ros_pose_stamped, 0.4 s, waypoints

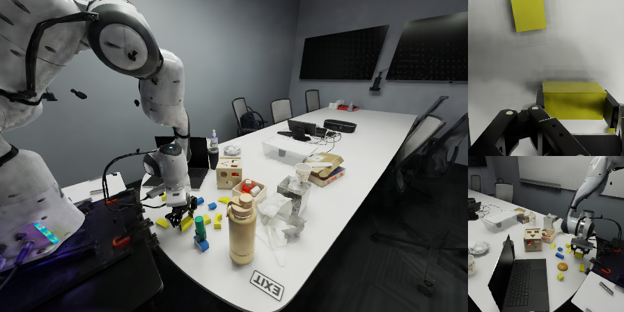R 343 -55 27, 0 1 -100, 96 28 0, 59. Camera 189 -573 584, 57 69 -44, 77 -64 -1
pose: {position: {x: 0.3431, y: -0.0546, z: 0.0273}, orientation: {x: -0.601, y: -0.799, z: -0.005, w: 0.002}}
gripper: {position: 0.0595}

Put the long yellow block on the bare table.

pose: {position: {x: 0.3380, y: -0.0565, z: 0.0305}, orientation: {x: -0.598, y: -0.802, z: 0.000, w: 0.001}}
gripper: {position: 0.0193}
